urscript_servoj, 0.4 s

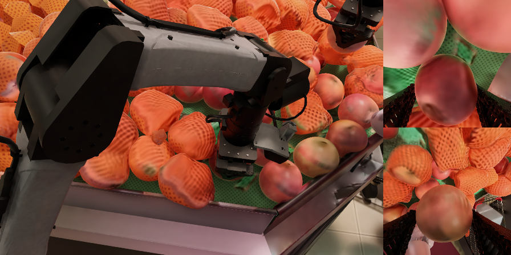R joints 2 122 124 -73 3 -60, 479 -266 193, 32 -4 -95, 82 -48 29, 81. L joints -53 126 97 -64 -8 38, 263 -32 36, 7 13 -99, -100 3 -7, 83. Camera -77 -1 548, 63 7 -78, 8 -100 -3
servoj([0.0267, 2.1259, 2.1593, -1.2795, 0.0470, -1.0413]) # right
rq_move(35) # right
servoj([-0.9288, 2.1941, 1.6908, -1.1205, -0.1386, 0.6570]) # left
rq_move(29) # left

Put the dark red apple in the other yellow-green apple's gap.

servoj([0.0708, 2.0034, 1.9964, -1.3139, 0.0269, -0.9741]) # right
rq_move(63) # right
servoj([-0.9239, 2.0195, 1.7854, -1.2252, -0.0808, 0.6616]) # left
rq_move(59) # left
